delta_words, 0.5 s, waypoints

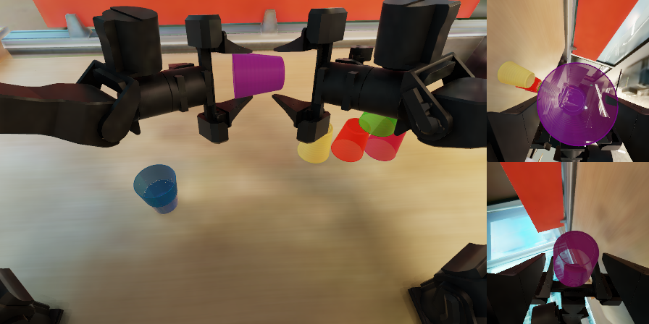R 60 233 378, -72 24 65, 2 95 -32, 71. L 5 242 384, 80 18 57, -3 -94 34, 68. Camera 465, 0 77 63, 100 0 0

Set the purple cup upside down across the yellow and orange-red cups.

R left 6 down 2 away 6 tipright 1 close 20 L right 6 up 2 near 4 tipright 1 close 7
